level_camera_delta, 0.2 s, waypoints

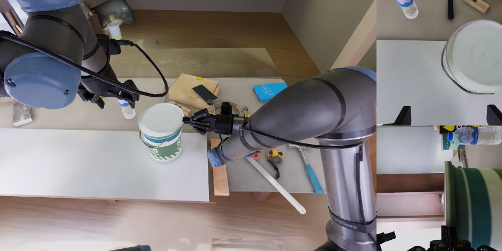R -17 513 486, -99 1 17, 1 100 -1, 4. L -213 362 404, 0 96 29, 100 0 0, 88. Camera 746, -1 75 67, 100 1 0

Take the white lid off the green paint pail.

R501492500501500500496
